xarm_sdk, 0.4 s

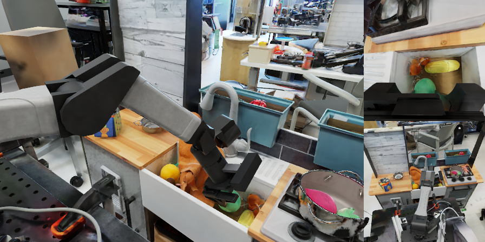R 571 -191 101, 29 -48 -83, -95 -5 -30, 48. Camera 117 -406 599, 68 56 -47, 64 -77 0
arm.set_servo_cartesian([570.7, -190.7, 101.4, -159.9, -28.2, -97.1])
arm.set_gripper_position(547)

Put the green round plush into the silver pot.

arm.set_servo_cartesian([571.4, -190.3, 164.9, -159.1, -28.3, -97.4])
arm.set_gripper_position(33)
